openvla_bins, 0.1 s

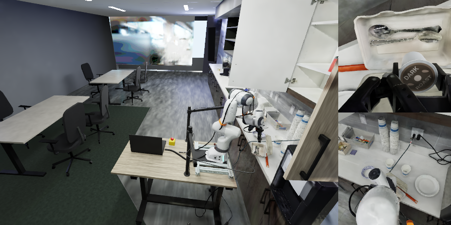R 979 301 1708, 20 93 32, 53 -38 76, 51. Camera 1191, 0 -89 -46

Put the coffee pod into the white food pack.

130 132 130 127 127 126 32
